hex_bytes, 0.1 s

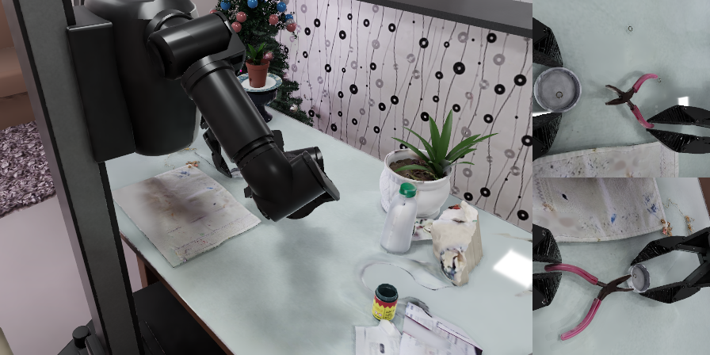R -43 776 1140, -40 67 63, 90 16 41, 9. L -93 791 1286, 44 71 -55, -78 0 -63, 48. Camera 803, 0 53 85, 100 0 0

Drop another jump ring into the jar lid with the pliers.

7DA81B7C57D87EB801FFF800800800800800800918
